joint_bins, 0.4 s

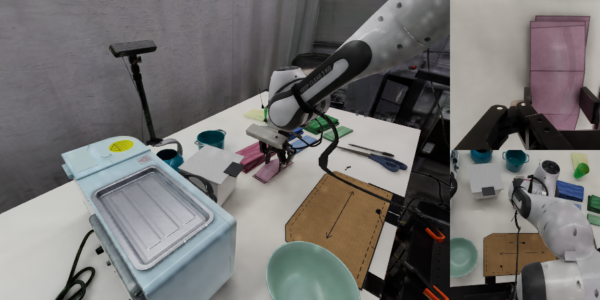R joints 15 37 -18 -106 15 140 84, 639 -28 29, 0 -1 -100, 100 -9 0, 55. Camera 347 580 523, 55 -63 -55, -76 -65 0

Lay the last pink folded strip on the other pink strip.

128 127 128 128 128 128 128 45
